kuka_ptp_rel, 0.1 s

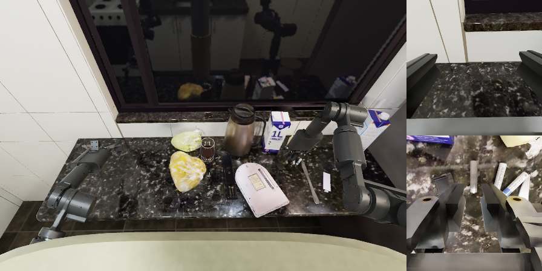R joints -53 86 106 -60 -4 87 -15, 642 -403 53, 17 0 -99, -3 -100 0, 18. L joints -80 -94 105 -109 30 37 -26, 651 403 161, 91 3 -40, 3 -100 0, 78. Torso joints 244. Base. Camera 118 -2 795, 67 0 -75, 0 -100 0

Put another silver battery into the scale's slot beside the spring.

R: PTP_REL {A1 0.00, A2 0.00, A3 0.02, A4 0.36, A5 0.00, A6 -0.35, A7 0.00}
R: GRIP(19.5)
